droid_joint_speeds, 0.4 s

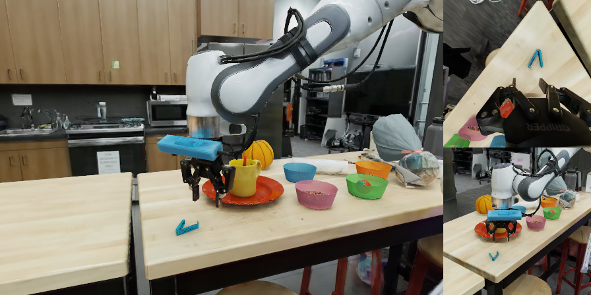R joints -17 5 53 -123 -9 128 106, 462 309 66, 4 -1 -100, 91 42 3, 63. Camera -53 635 337, 79 -57 -22, -59 -81 -1

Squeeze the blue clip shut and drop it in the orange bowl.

[0.13, 0.13, -0.07, 0.10, -0.09, -0.02, 0.13, 0.29]
